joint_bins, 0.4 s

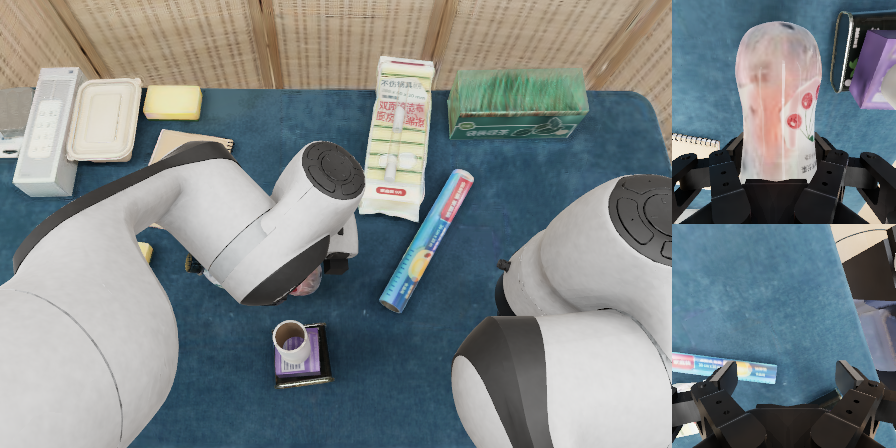R joints 10 -37 -7 -158 -5 121 74, 333 -235 264, -1 1 -100, -93 38 1, 85. L joints -33 8 5 -134 19 128 -2, 431 76 136, -4 34 -94, -100 -9 1, 51. Camera 222 -34 865, 37 0 -93, 1 -100 1

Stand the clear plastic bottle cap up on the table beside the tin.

128 128 128 128 128 128 128 255 124 143 131 149 130 78 92 36
